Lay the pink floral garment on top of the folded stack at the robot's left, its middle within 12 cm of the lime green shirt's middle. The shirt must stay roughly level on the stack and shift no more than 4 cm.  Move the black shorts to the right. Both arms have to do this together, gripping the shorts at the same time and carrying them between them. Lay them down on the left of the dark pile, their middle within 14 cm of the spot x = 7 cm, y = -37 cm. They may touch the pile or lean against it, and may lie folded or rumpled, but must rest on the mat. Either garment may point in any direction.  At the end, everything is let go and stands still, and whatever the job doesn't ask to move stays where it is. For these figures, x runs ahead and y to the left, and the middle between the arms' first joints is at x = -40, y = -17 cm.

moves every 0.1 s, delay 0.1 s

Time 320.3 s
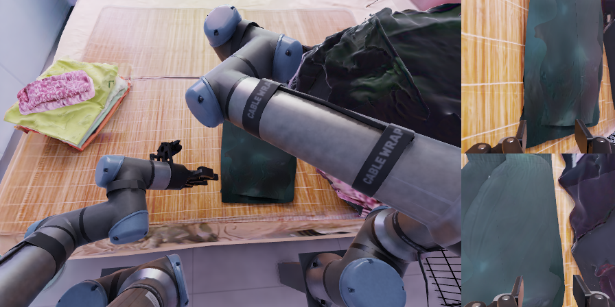C563 R535636365536592517592462508052 L495669310569570519570429506052

R519477497500500507500 L488485497
R518478497500500506500 L488487497
R517479497500501506500 L489487498
R516481498500501506500 L490489498
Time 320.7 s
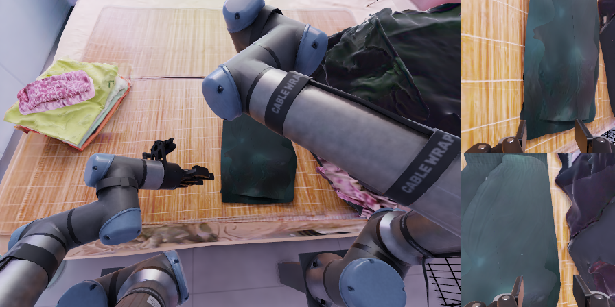C563 R540630364531594517594467508052 L492665309569570519570429506052

R515481498500501506500 L490488498
R516481498500500506500 L490488498
R516481497500500506500 L489488498
R516480497500500506500 L489488498
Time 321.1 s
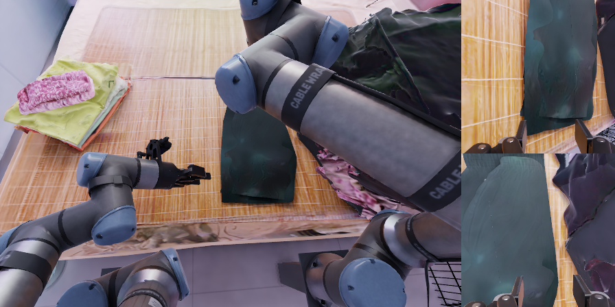C563 R543626363527595516596472508052 L489662308569570519570429506052

R516480497500500506500 L489488498
R517480497500500506500 L489487498
R517479497500500506500 L489487498
R515481498500500506500 L490488498
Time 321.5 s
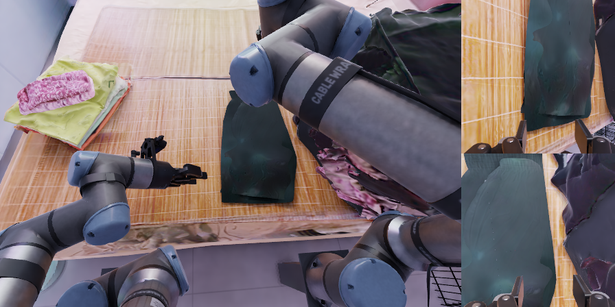C563 R546622363522596516597477508052 L487659307569570519570429506052

R515480498500500506500 L490488498
R515480498500500506500 L490488498
R516480498500500506500 L489488498
R516479498500500506500 L489488498
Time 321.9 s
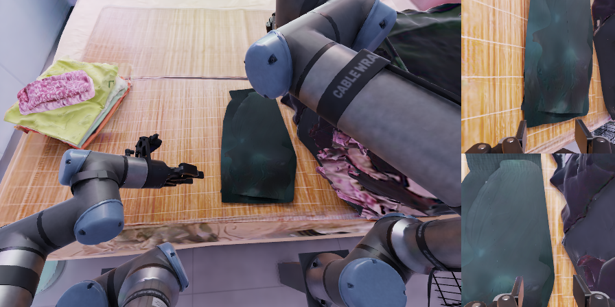C563 R550618362517597515598481508052 L485657307569570519570429506052

R516479497500500506500 L489488498
R516479497500500506500 L489487498
R516479497500500506500 L489487497
R515480498500500505500 L490488498
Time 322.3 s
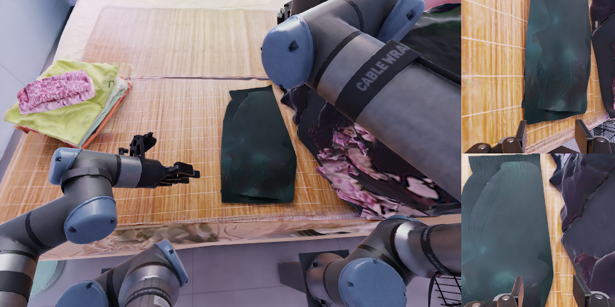C563 R553613361512598515599486508052 L482654306569570519570429506052

R514481498500500505500 L490489498
R514483498500501505500 L491490498
R513484498500501505500 L491491498
R512485498500501504500 L492491498
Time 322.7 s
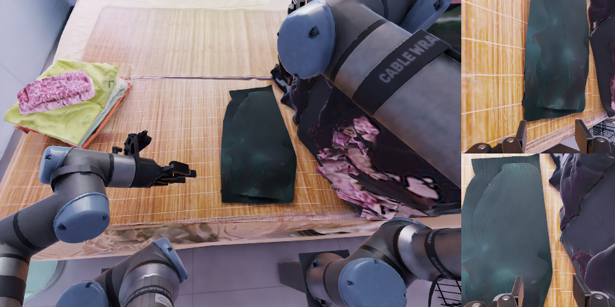C563 R556609361508599514599490508052 L480651306569570519570429506052

R511486498500500504500 L493492499
R510487498500500503500 L494493499
R509488499500500503500 L494494499
R508489499 L495494499
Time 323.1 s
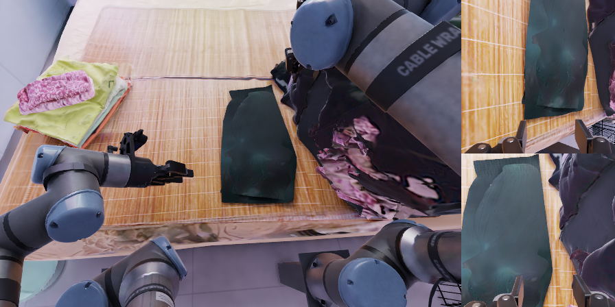C563 R559606361506599514599493508052 L478649305569570519570429506052

R507490499501500503500 L495495499
R507491499 L495495499
R506492499 L496495500
R506492499 L496496500
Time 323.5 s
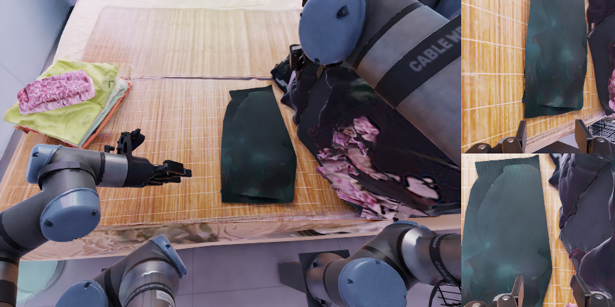C563 R560604360504599514600495508052 L477648305569570519570429506052

R506493500500500502500 L496496500
R505493500 L497497500
R505494499 L497497500
R505495499 L497497500
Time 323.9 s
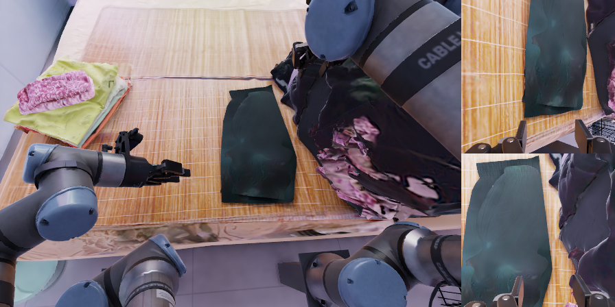C563 R561603360502599514600496509052 L477647305569570519570429506052

R504495499500500502500 L497497500
R504495499 L497497500
R504495500 L497498500
R504495500 L498498500
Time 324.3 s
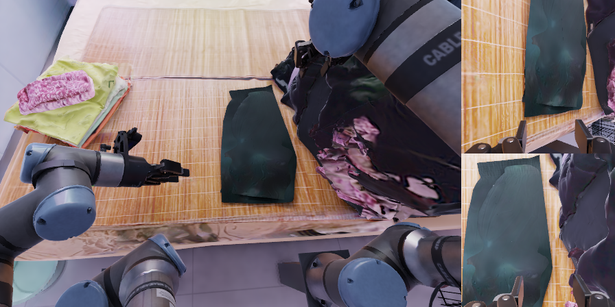C563 R562602360501599513600498509052 L476647304569570519570429506052

R504495500 L498498500
R504495500 L498498500
R504494499501501501500 L497497500
R504494499 L497497500
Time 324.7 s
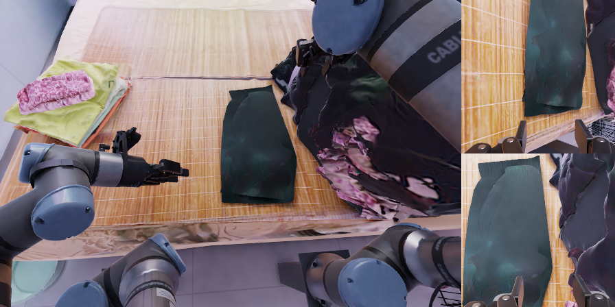C563 R562602360501599513600498509052 L476646304569570519570429506052

R504495499 L498498500
R503496500 L498498500
R503497500
R502497500
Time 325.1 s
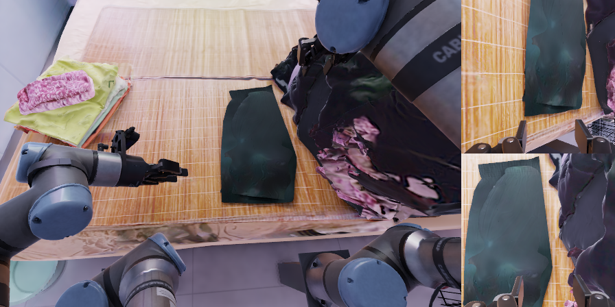C563 R563601360500599514600498508052 L475646304569570519570429506052

R502498500
R501498500
hold
hold
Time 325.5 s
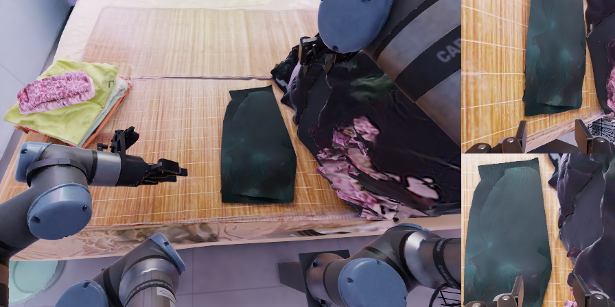C563 R563600360500599514600499508052 L475646304569570519570429506052

hold
hold
hold
hold
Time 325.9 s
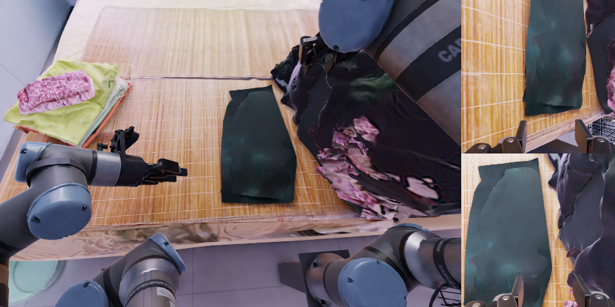C563 R563600360500599514600499508052 L475646304569570519570429506052

hold
hold
hold
hold
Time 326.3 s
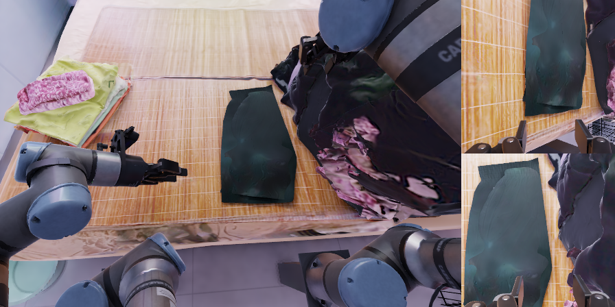C563 R563600360500599514600499508052 L475646304569570519570429506052

hold
hold
hold
hold
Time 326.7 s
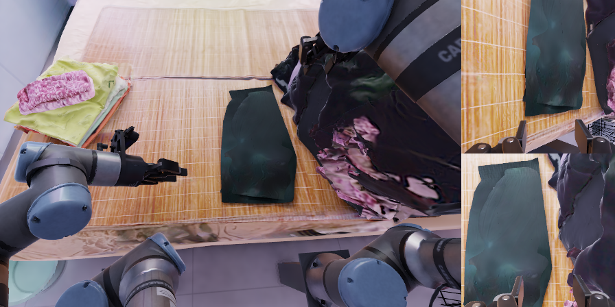C563 R563600360500599514600499508052 L475646304569570519570429506052

done
